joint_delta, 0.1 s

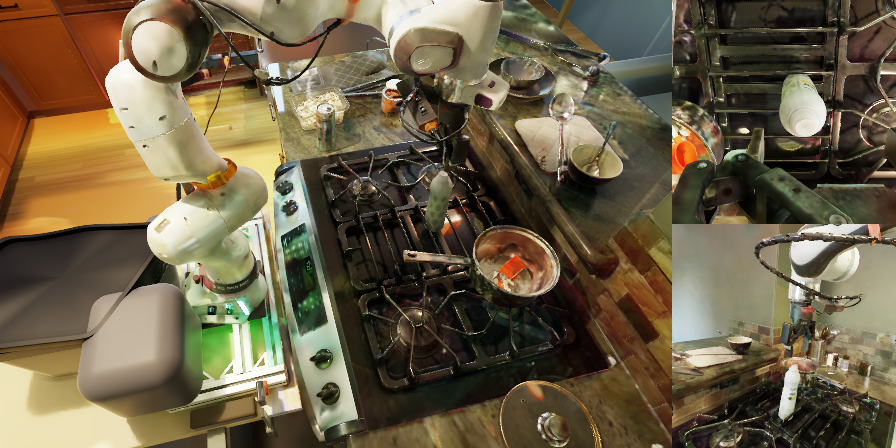R joints -55 -22 55 -120 17 109 -8, 503 56 482, 4 -3 -100, 0 100 -3, 88. Camera 144 -530 1105, 12 58 -80, 98 -20 0

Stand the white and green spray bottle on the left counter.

R468521526525507506488500
